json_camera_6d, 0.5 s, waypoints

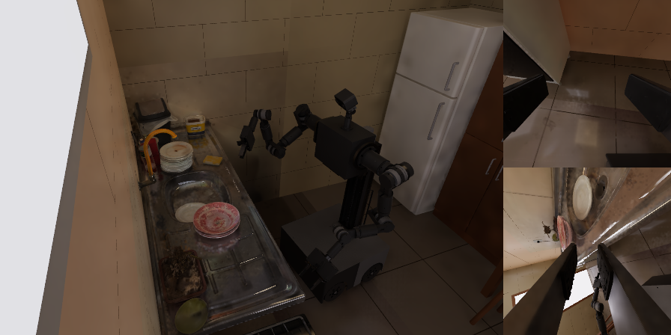R -59 -74 1958, -30 87 -38, 18 44 88, 21. L 289 592 1723, -64 76 10, -47 -50 73, 86. Base. Head -12 30. Camera 1175, 0 -83 -56
{"right": {"position": [-0.059, -0.074, 1.958], "rotation": [-0.938, -0.195, 0.287, 0.177, 0.443, 0.879], "gripper": 0.021}, "left": {"position": [0.289, 0.592, 1.723], "rotation": [-0.604, -0.423, -0.676, -0.470, -0.496, 0.730], "gripper": 0.086}, "base": [0.000, 0.000, 0.000], "head": [-0.208, 0.524]}

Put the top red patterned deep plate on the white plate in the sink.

{"right": {"position": [-0.059, -0.074, 1.957], "rotation": [-0.938, -0.196, 0.287, 0.176, 0.445, 0.878], "gripper": 0.020}, "left": {"position": [0.289, 0.592, 1.723], "rotation": [-0.605, -0.422, -0.675, -0.469, -0.496, 0.731], "gripper": 0.086}, "base": [0.023, 0.010, 0.024], "head": [-0.208, 0.523]}
